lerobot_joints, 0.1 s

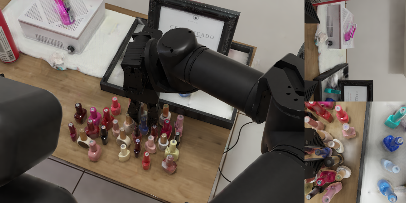R joints -84 -31 99 -93 -161 28 -72, 422 -62 73, 1 0 -100, 8 -100 0, 22. L joints 46 12 10 -143 14 16 -4, 382 240 144, 96 -13 -25, -13 -99 0, 108. Camera -41 -225 871, 54 17 -83, 32 -95 2
{"right_j1.pos": -84.1, "right_j2.pos": -31.5, "right_j3.pos": 98.7, "right_j4.pos": -92.9, "right_j5.pos": -160.9, "right_j6.pos": 27.5, "right_j7.pos": -71.6, "right_grip.pos": 20, "left_j1.pos": 46.3, "left_j2.pos": 12.3, "left_j3.pos": 10.4, "left_j4.pos": -143.2, "left_j5.pos": 13.9, "left_j6.pos": 16.0, "left_j7.pos": -3.8, "left_grip.pos": 100}

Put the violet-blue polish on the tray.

{"right_j1.pos": -84.1, "right_j2.pos": -31.4, "right_j3.pos": 98.7, "right_j4.pos": -92.9, "right_j5.pos": -160.9, "right_j6.pos": 27.5, "right_j7.pos": -71.6, "right_grip.pos": 18, "left_j1.pos": 46.3, "left_j2.pos": 12.3, "left_j3.pos": 10.4, "left_j4.pos": -143.2, "left_j5.pos": 13.9, "left_j6.pos": 16.0, "left_j7.pos": -3.8, "left_grip.pos": 100}
